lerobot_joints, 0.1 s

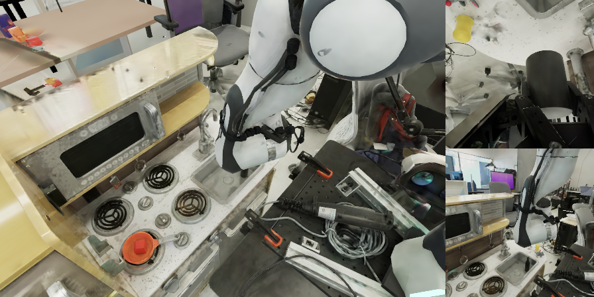R joints 22 51 -17 -126 41 209 11, 613 -108 183, 53 -40 -74, 61 79 1, 43. Camera 204 388 755, 46 -47 -75, -71 -70 0
{"j1.pos": 22.5, "j2.pos": 50.6, "j3.pos": -17.3, "j4.pos": -125.9, "j5.pos": 41.0, "j6.pos": 209.4, "j7.pos": 10.6, "grip.pos": 49}

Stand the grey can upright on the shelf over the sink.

{"j1.pos": 24.5, "j2.pos": 34.1, "j3.pos": -18.1, "j4.pos": -137.7, "j5.pos": 34.2, "j6.pos": 207.6, "j7.pos": 4.0, "grip.pos": 3}
